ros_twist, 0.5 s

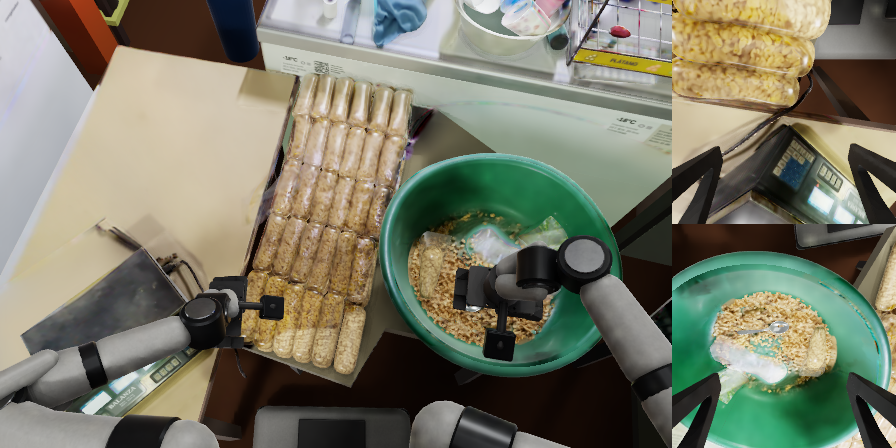R 300 -282 332, -2 -5 -100, 15 99 -5, 90. L 303 190 176, 1 2 -100, -100 -2 -1, 89. Camera 58 -38 1216, 40 2 -92, 3 -100 -2

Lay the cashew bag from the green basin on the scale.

right_twist: {linear: {x: -0.008, y: -0.158, z: 0.111}, angular: {x: -0.03, y: 0.01, z: -0.21}}
right_gripper: {position: 0.089}
left_twist: {linear: {x: 0.000, y: 0.000, z: 0.000}, angular: {x: 0.00, y: 0.00, z: 0.00}}
left_gripper: {position: 0.089}
